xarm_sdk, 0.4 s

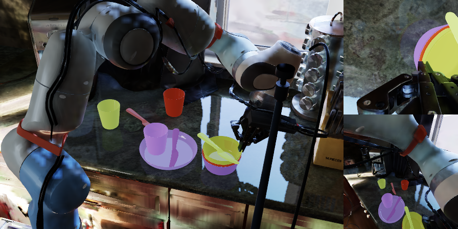R 436 -372 71, -10 25 -96, -34 90 27, 2. Camera -547 -463 889, 77 25 -59, 30 -95 0
arm.set_servo_cartesian([436.2, -372.4, 71.0, 164.5, -0.2, -159.0])
arm.set_gripper_position(20)

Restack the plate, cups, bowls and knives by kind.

arm.set_servo_cartesian([434.0, -371.1, 70.1, 164.6, 0.1, -159.1])
arm.set_gripper_position(2)
